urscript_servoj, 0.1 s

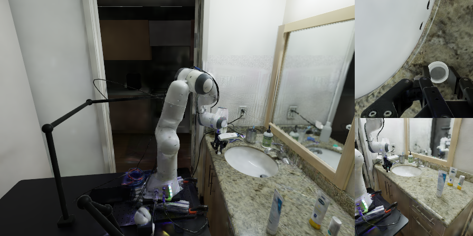R joints 5 15 28 -138 -13 151 -58, 409 282 13, 0 0 -100, -98 -18 0, 30. Camera -60 -880 704, 13 94 -33, 99 -13 0
servoj([0.0810, 0.2613, 0.4973, -2.4103, -0.2254, 2.6321, -1.0102])
rq_move(167)

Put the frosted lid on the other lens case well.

servoj([0.0632, 0.2318, 0.5184, -2.4134, -0.1815, 2.6057, -1.0385])
rq_move(254)
